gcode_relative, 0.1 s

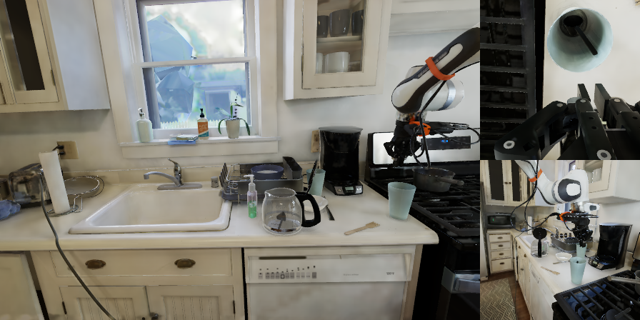R 509 -264 211, 16 -10 -98, 46 89 -2, 14. Camera 49 677 453, 85 -47 -23, -49 -87 -4

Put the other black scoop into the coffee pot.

G91 G1 X-0.1 Y1.3 Z-4.4 A-0.1 B-0.2 C3.9 S15.0
